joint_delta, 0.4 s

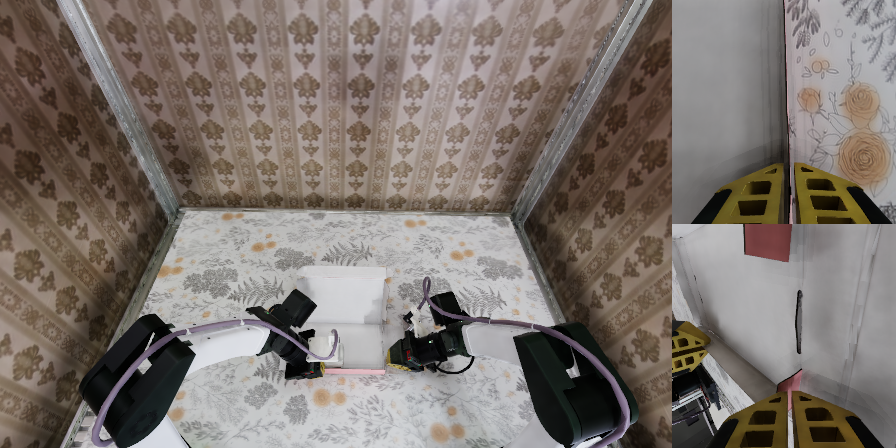R joints 16 97 38 -16 -45 23, 241 -114 25, -1 73 -68, -2 -68 -73, 0. L joints -37 97 49 -25 25 49, 219 52 27, -5 -50 -87, -100 0 6, 1. Camera -81 7 856, 67 2 -74, 3 -100 0

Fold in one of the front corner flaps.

R500471503495520490500 L500500500500500500499
